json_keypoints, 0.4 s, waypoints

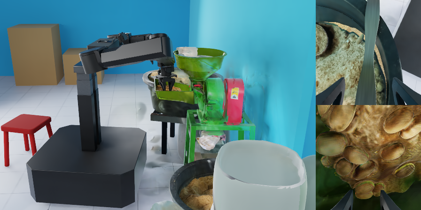R 348 -31 628, 8 -4 -100, 89 45 5, 29. L 239 397 692, 25 -51 -82, -90 -43 0, 54. Camera 488 -1762 1181, -10 93 -34, 99 11 0
{"right": {"points": [338.5, -25.4, 747.3, 325.8, -41.7, 626.5, 369.7, -19.6, 629.0]}, "left": {"points": [209.4, 458.7, 790.8, 205.8, 381.3, 692.0, 272.5, 413.5, 692.1]}}

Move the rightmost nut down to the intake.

{"right": {"points": [338.5, -26.2, 735.0, 325.4, -42.5, 614.2, 370.0, -20.5, 616.7]}, "left": {"points": [209.8, 458.2, 791.3, 205.2, 380.9, 692.1, 273.1, 413.5, 692.2]}}
